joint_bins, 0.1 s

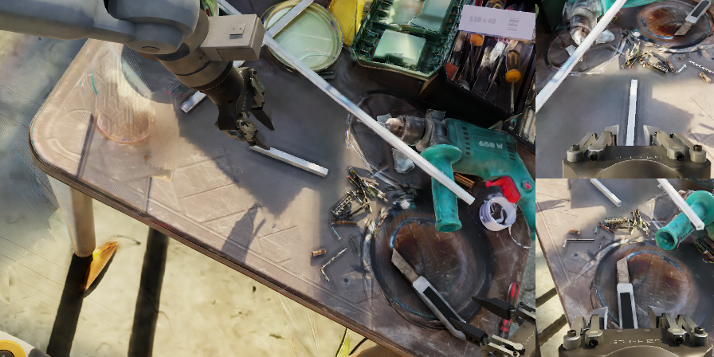R joints -27 26 4 35 18 20 -87, 431 -591 66, 29 56 -78, 89 -45 2, 47. L joints -7 -81 60 -67 -53 35 20, 535 -230 54, 15 -62 -77, -98 -22 -2, 31. Camera 102 -175 853, 42 -9 -90, 39 -88 27

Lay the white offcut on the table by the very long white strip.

137 129 112 122 134 133 128 115 128 125 130 133 129 126 132 73
